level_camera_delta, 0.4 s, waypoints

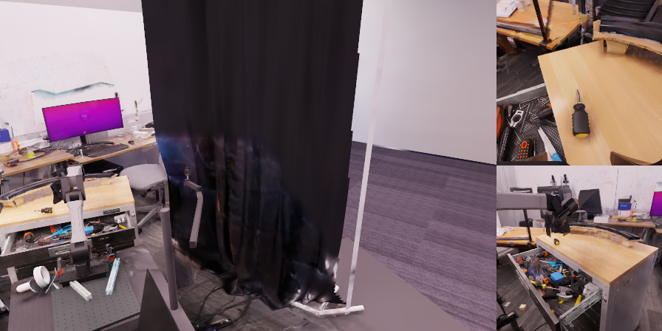R -1063 825 1675, -86 51 -7, -6 3 100, 73. Camera 904, 0 35 94, 100 0 0

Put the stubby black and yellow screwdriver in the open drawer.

R442552499501499500500
